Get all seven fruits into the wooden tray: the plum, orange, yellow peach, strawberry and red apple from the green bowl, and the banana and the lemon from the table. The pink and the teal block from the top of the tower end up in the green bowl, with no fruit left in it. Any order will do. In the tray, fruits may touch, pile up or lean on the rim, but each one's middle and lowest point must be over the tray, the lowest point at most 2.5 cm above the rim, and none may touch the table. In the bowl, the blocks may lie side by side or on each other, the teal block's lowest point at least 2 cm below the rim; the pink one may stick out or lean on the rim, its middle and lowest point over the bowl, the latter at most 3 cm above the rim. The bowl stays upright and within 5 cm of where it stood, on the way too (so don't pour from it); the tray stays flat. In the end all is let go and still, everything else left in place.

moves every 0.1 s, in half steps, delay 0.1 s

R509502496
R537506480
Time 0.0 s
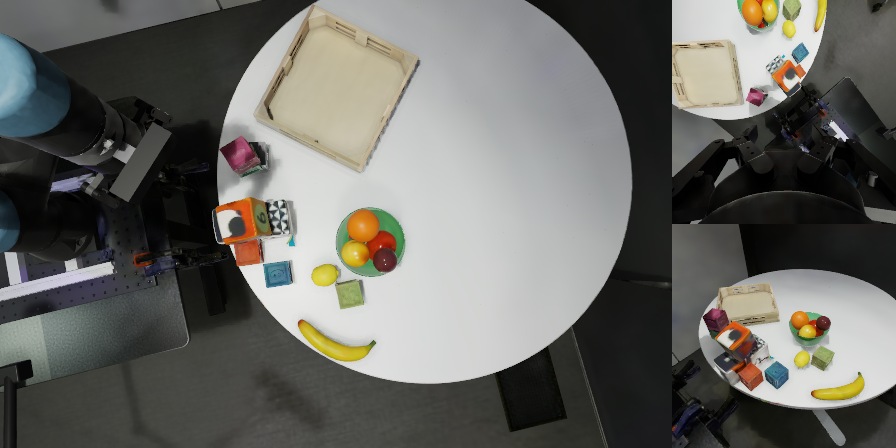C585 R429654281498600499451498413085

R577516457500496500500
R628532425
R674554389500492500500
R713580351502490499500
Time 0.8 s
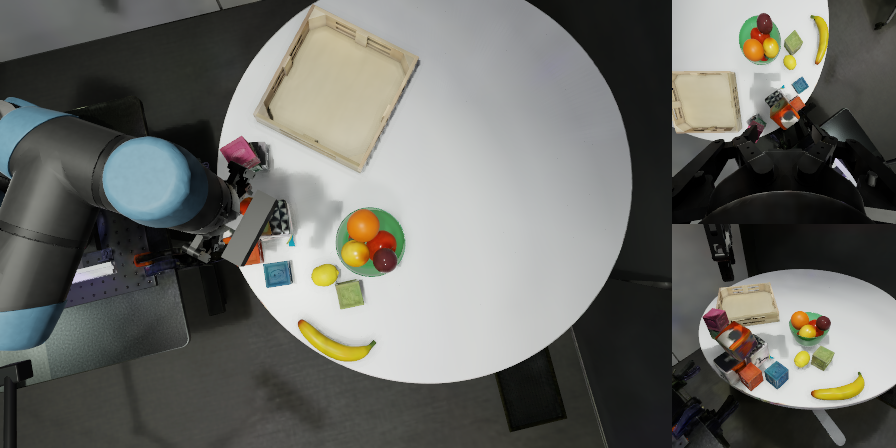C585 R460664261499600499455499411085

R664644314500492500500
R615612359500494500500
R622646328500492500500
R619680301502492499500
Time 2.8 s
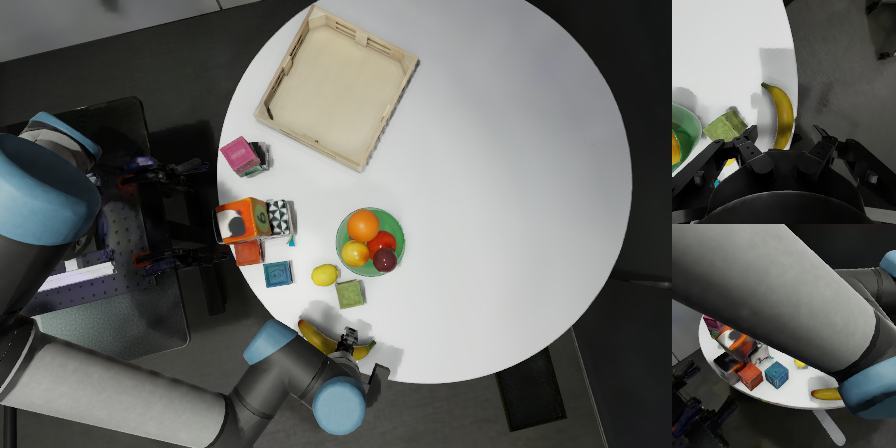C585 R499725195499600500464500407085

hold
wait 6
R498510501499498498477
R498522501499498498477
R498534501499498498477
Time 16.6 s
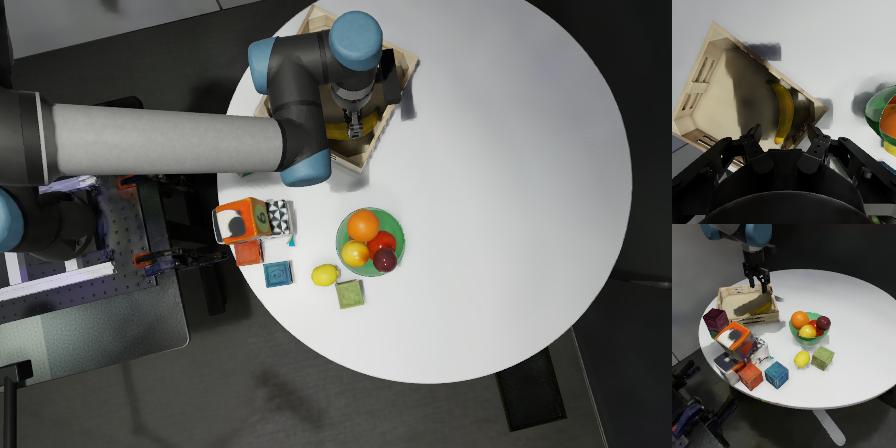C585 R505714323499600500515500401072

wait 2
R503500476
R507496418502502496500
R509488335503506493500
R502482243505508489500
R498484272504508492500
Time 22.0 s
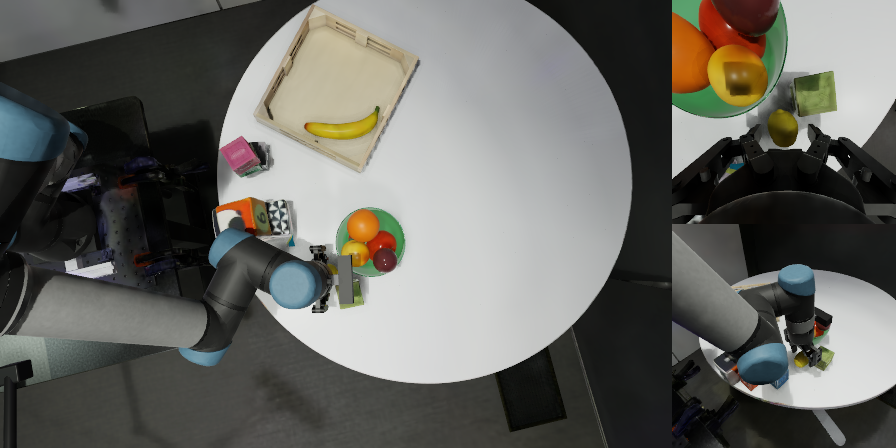C585 R492738237514599501505500400072

R503522505500500500460
R502518503500500500460
R502512503500500500460
R502508503
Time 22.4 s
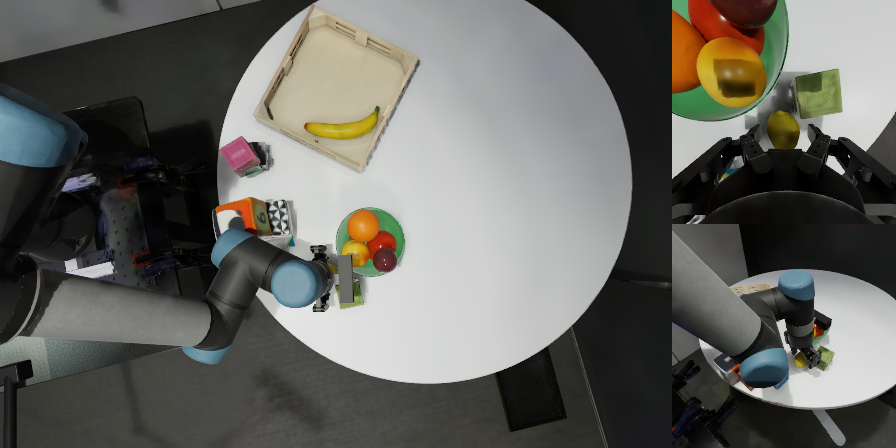C585 R492740237514599501505500400067

R502506503500500500460
R502506503500500500460
R499494503500500500460
R497482502500500500460
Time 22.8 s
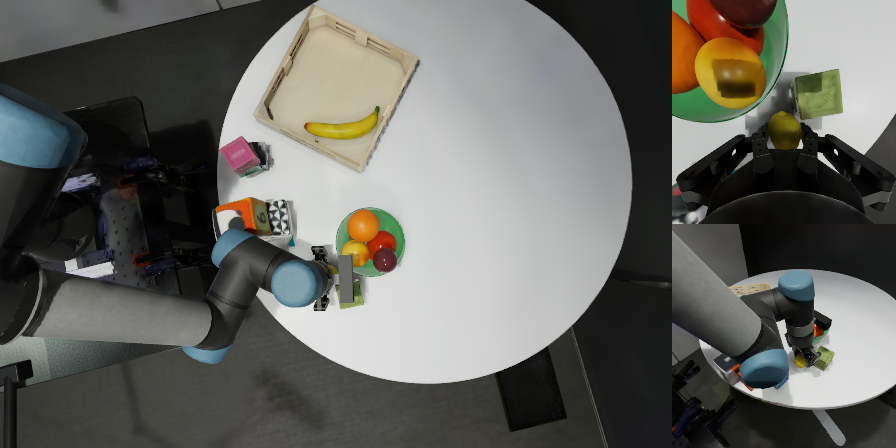C585 R492741237514599500504500400047

R495470503
R494460502
R492454503
R492450503
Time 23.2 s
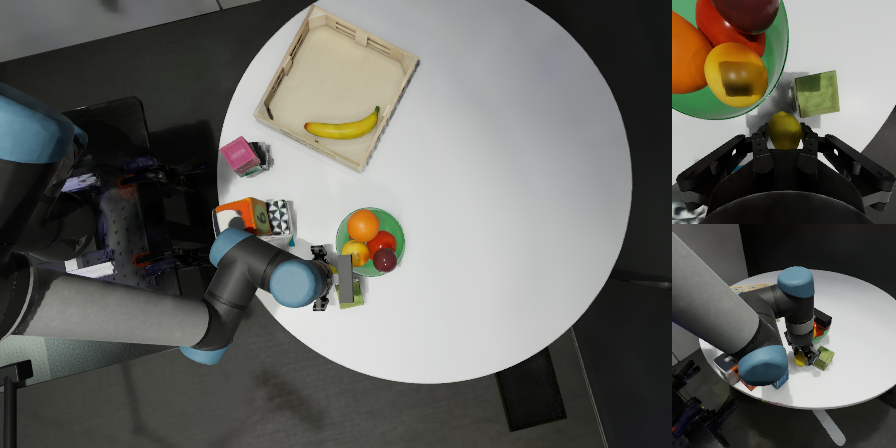C585 R492738237514599500504500400047

R493454500
R493452500
R493452500
R493450500
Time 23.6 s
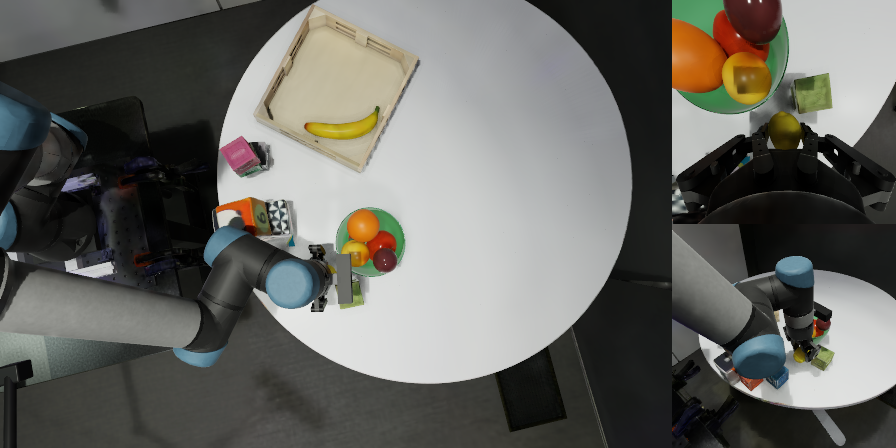C585 R491733237514599500504500400047

R492450498
R492448498
R492448498
R492452498
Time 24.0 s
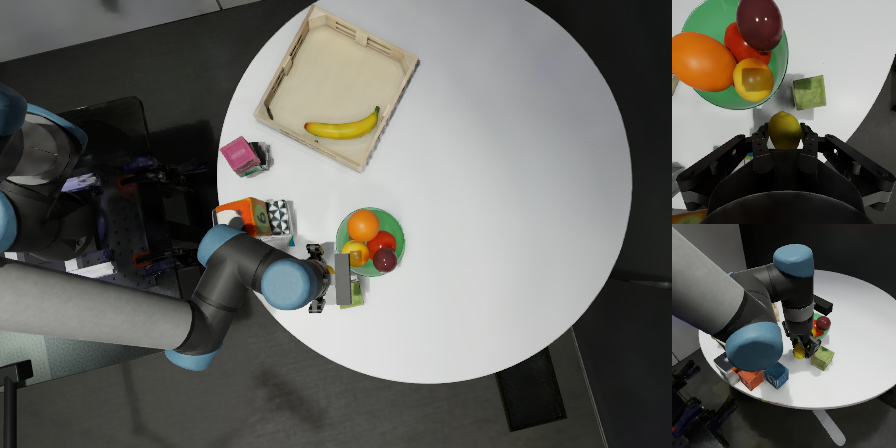C585 R490727237514599500505500400047

R492452498
R493450497
R494448499
R494448499
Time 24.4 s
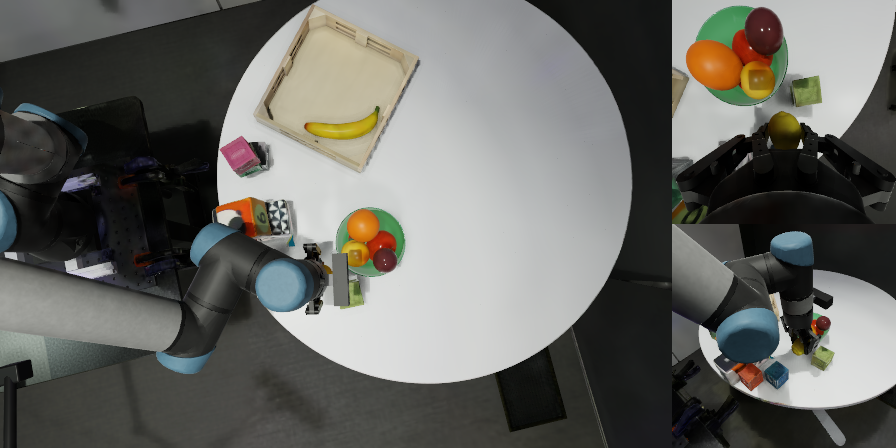C585 R489722238514599501505500400047

R496446498
R496446498
R496448498
R498460497
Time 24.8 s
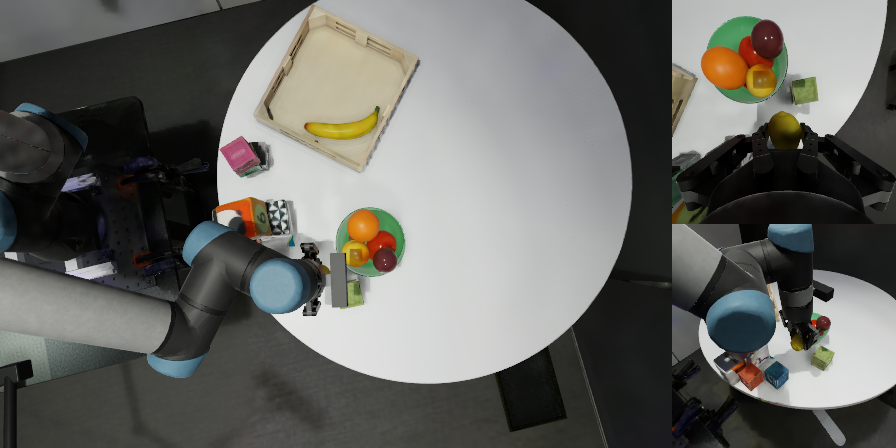C585 R488716238513599501505500400047

R498472497
R501482497
R502488496
R503492498
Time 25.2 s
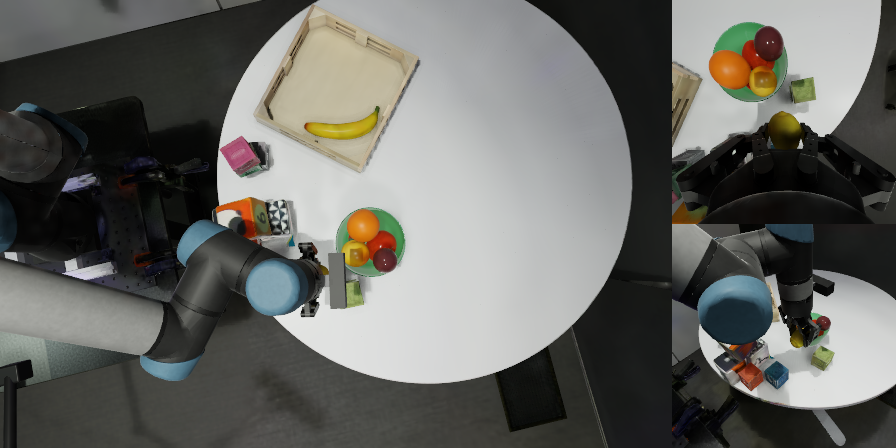C585 R488713238513599501505500400047

R503494498
R503494498
R502496499
hold
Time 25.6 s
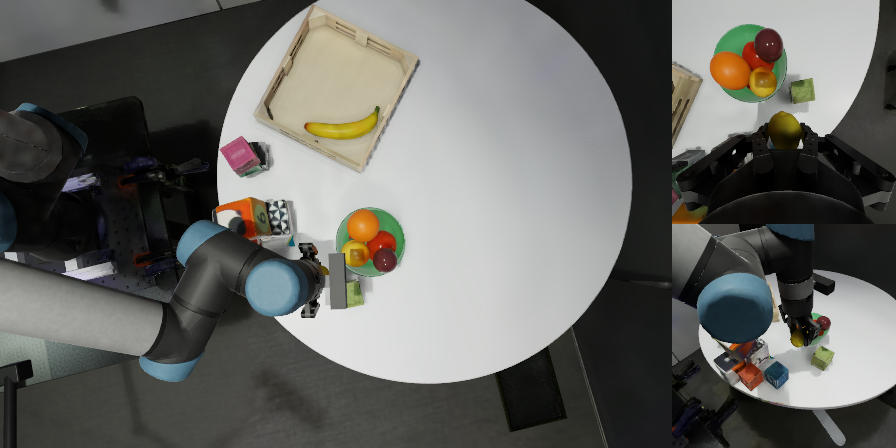C585 R488712237514599500504500400047

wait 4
R503504515500494500490
R513508559500482500490
R524516624500462500490
R530526702501440502490
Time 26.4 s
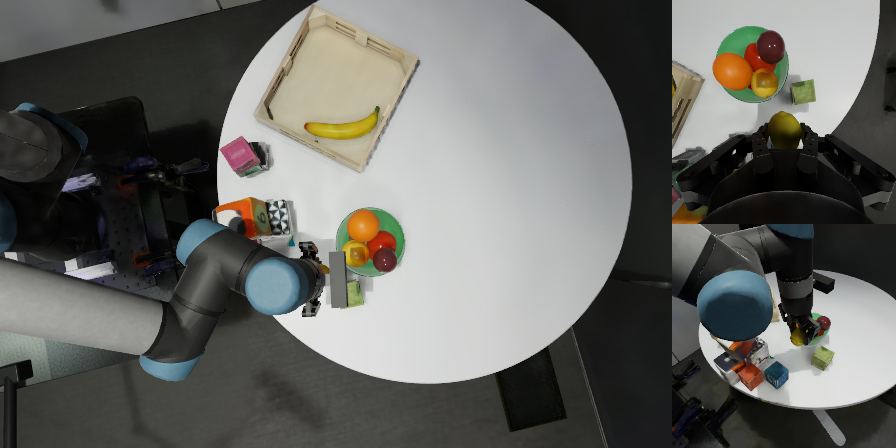C585 R489712239514599501507500400047

R528536776501418502490
R517532735501430502490
R501536777500418500490
R495528706500440500490
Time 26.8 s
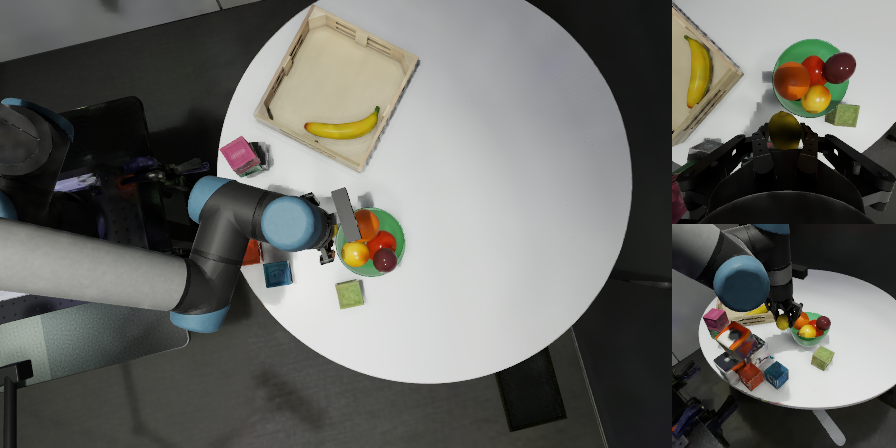C585 R492714265513599505534500406047

R476534750500426500490
R452540786500416500490
R456534738500430500490
R435538757500424500490
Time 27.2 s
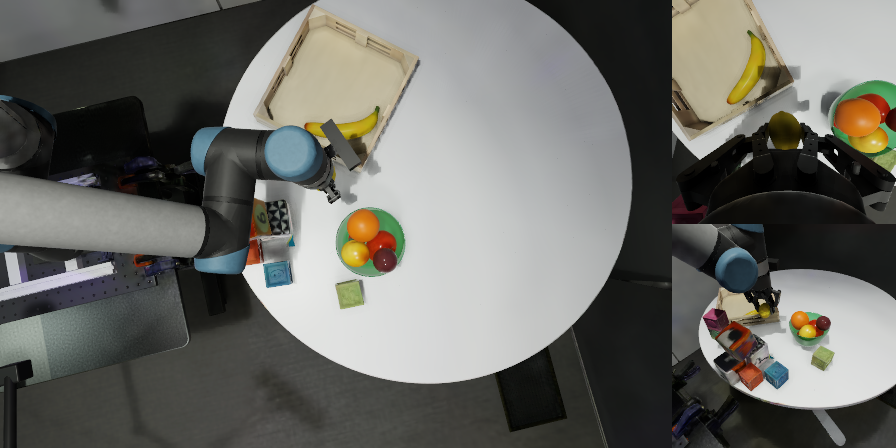C585 R491718294511599508560500420047

R420536750500426500490
R433530693498442501490
R428528679498446501490
R439524635498458501490
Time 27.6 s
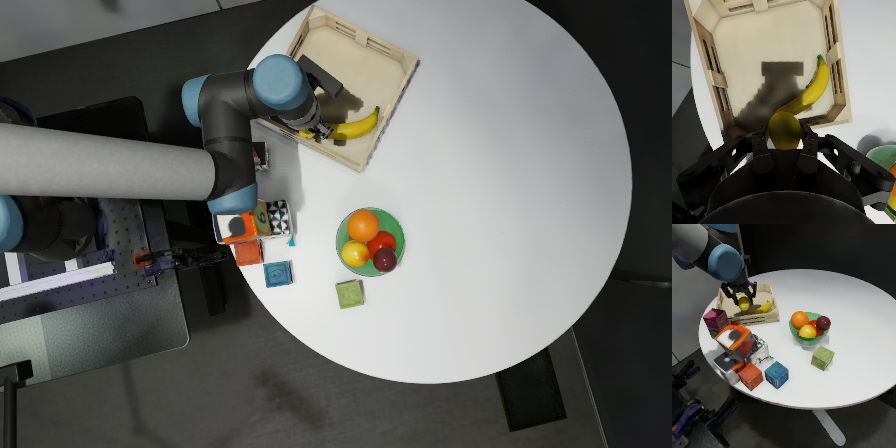C585 R483721323509599511581500441047

R456518595501470502490
R470514559501480502490
R484510533501490502490
R491508518
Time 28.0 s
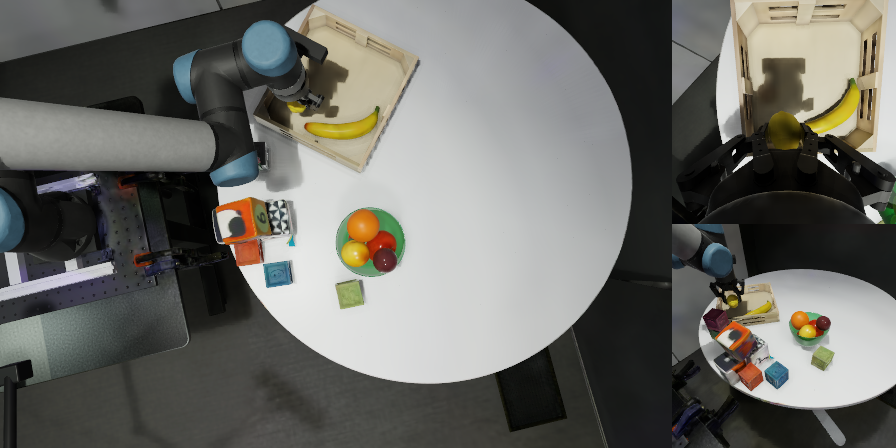C585 R477723335507599512588500452047

R495506511
R496506508
R496506505
R497504502
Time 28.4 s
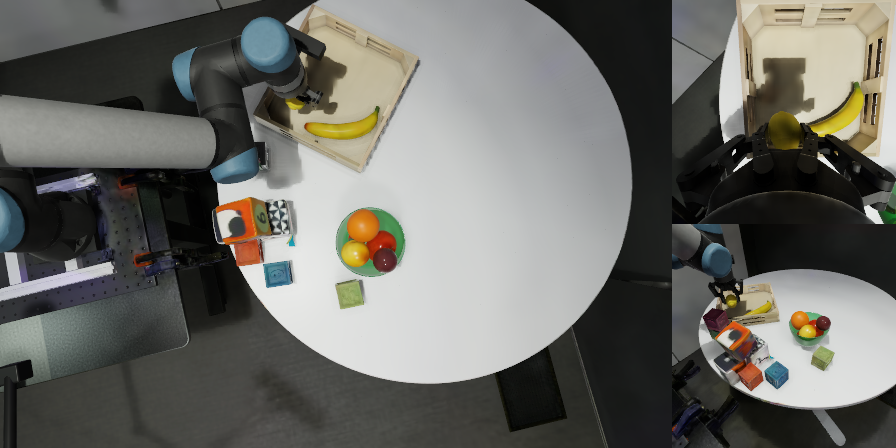C585 R477723337506599513589500454047

hold
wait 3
R501512497
R501524497
R499534498
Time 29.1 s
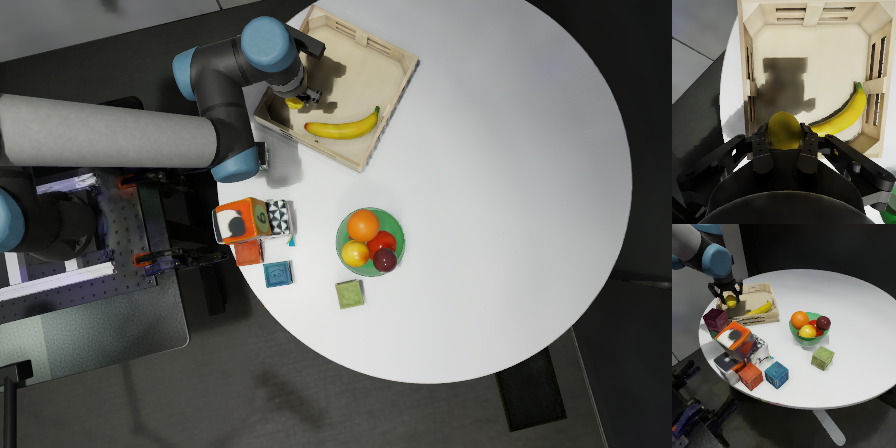C585 R476724337506599513589500454047

R499544498
R499548498
R499550498
R497552499
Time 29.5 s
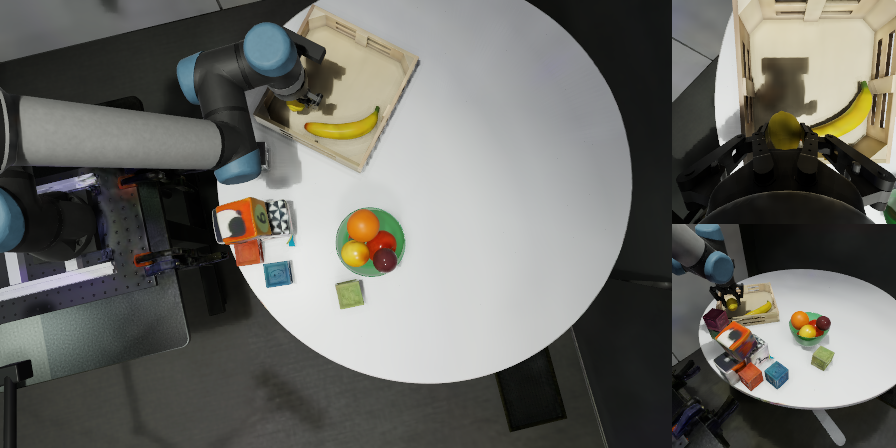C585 R477729337506599513589500454047

R496542498
R496538498
R496534498
R496528498
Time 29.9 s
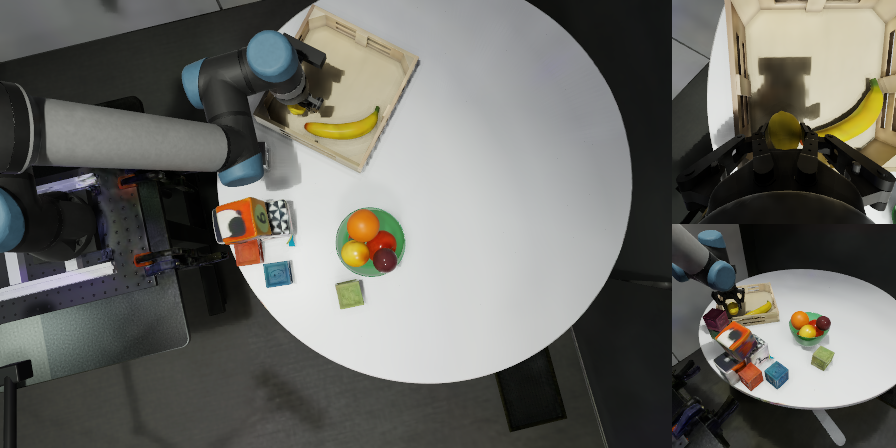C585 R477734337506599513589500454047

R496526498
R497520499500500500518
R497516499500500500518
R499510498500500500518
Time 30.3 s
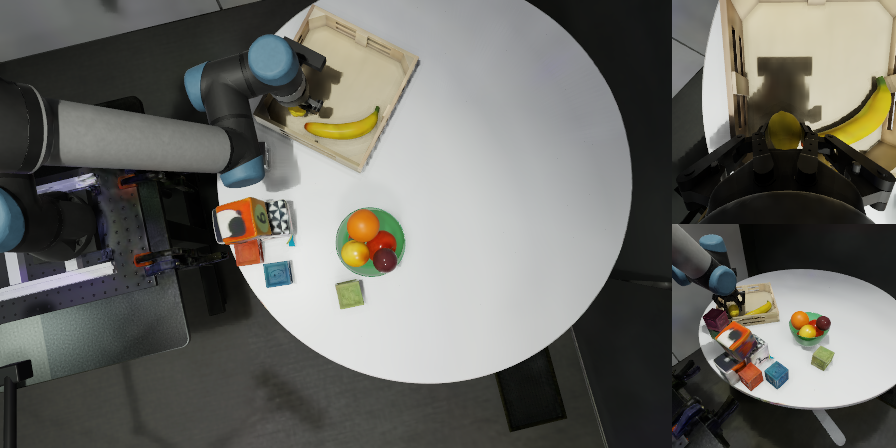C585 R477737337506599513589500454047

R496506498500500500518
R496492498498500501517
R495480496
R496468493
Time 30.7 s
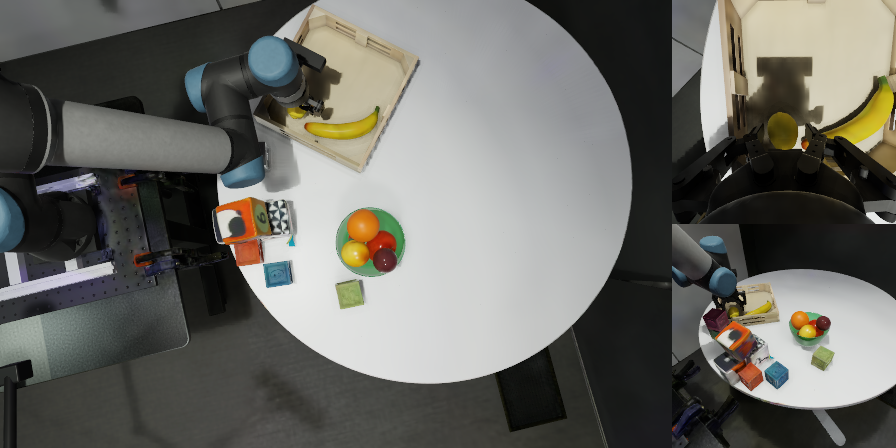C585 R477737337506599513589500454065

R497464495
R498458494500500500505
R498454494500500500505
R499450491501500497505
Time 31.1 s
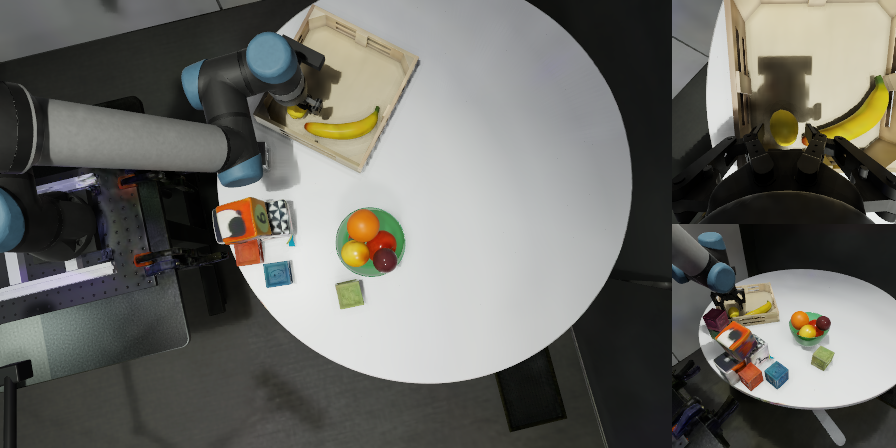C585 R476734337506599512589501454065

R500454493501500497505
R500464493
R501476494
R501486494
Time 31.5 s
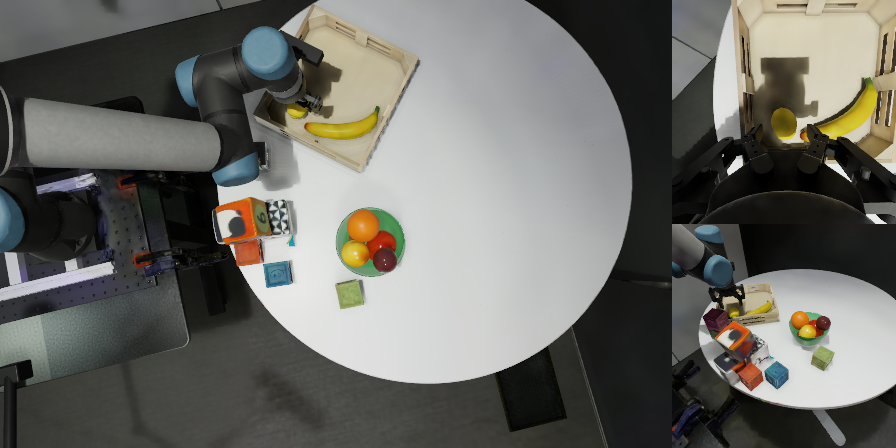C585 R476729336506599512589500454070

R502490496
R502494496
R501494497
R501494497
R501496497
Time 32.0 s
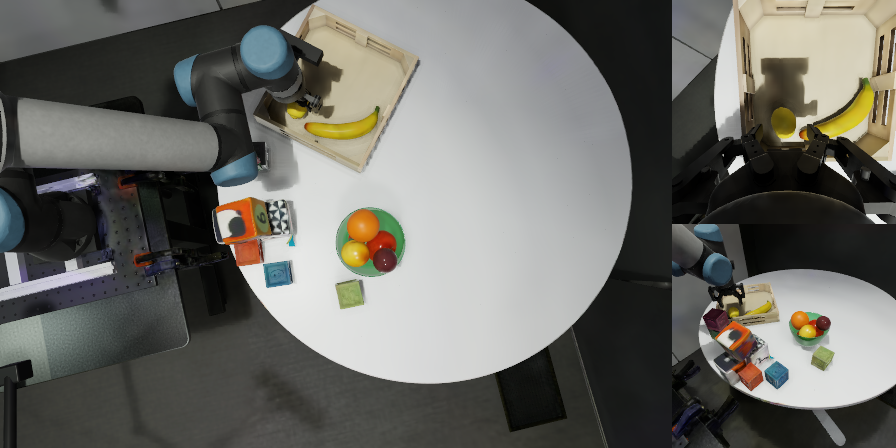C585 R476728336507599512589500454070

hold
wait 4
R522496483498504501500
R578480433497514502500
R653458351492530506500
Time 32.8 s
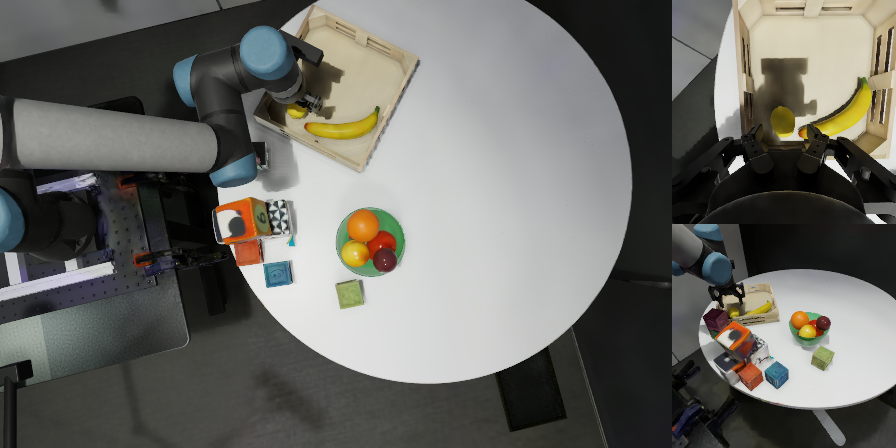C585 R476727335507599512588500453070

R642460360493528504500
R691438276490542507500
R646452319492534506500
R674428237491546508500
